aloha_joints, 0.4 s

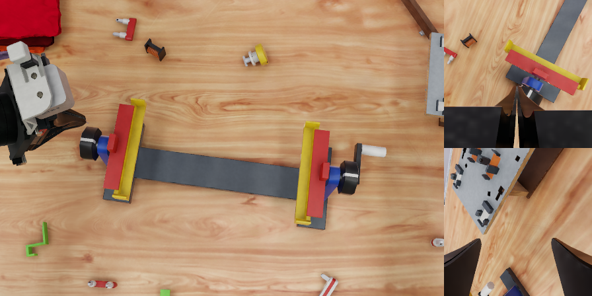R joints 0 53 26 -11 18 64, 292 -332 117, 75 -31 -59, -67 -41 -62, 88. L joints -1 83 62 -38 50 56, 330 186 172, 32 -77 -55, -94 -34 -7, 0. Camera 148 -1 755, 24 0 -97, 0 -100 0
[-0.024, 1.442, 1.090, -0.656, 0.869, 0.973, 0.00, -0.008, 0.929, 0.460, -0.196, 0.311, 1.114, 0.98]

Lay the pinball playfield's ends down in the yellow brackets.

[-0.008, 1.734, 1.401, -1.238, 0.968, 1.605, 0.00, -0.173, 0.998, 0.331, 0.230, 0.232, 1.336, 0.99]
